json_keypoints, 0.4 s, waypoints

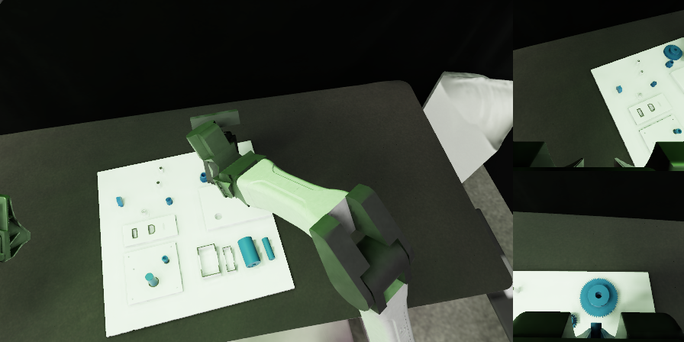R 476 -10 68, 74 6 -67, 6 -100 -2, 9. L 326 349 207, 64 -25 -73, -34 -94 3, 35. Camera 14 -4 827, 50 -9 -86, -19 -98 0
{"right": {"points": [386.9, -17.0, 147.6, 475.1, 4.7, 67.8, 476.8, -24.6, 67.2]}, "left": {"points": [249.7, 379.6, 294.6, 316.9, 323.5, 208.1, 335.7, 375.0, 206.6]}}

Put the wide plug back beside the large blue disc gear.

{"right": {"points": [417.1, -74.2, 149.9, 507.1, -51.5, 73.3, 509.5, -71.3, 72.7]}, "left": {"points": [249.8, 379.5, 294.7, 317.0, 323.7, 208.1, 335.5, 374.6, 206.6]}}
